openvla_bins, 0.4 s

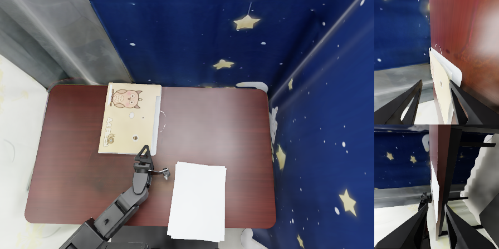R 115 485 970, -14 -90 41, 1 41 91, 36. L -164 108 1043, 8 -86 51, -1 51 86, 55. Camera 1078, 0 -27 -96

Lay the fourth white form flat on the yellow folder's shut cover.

128 128 128 128 128 126 94 120 134 98 130 129 127 143
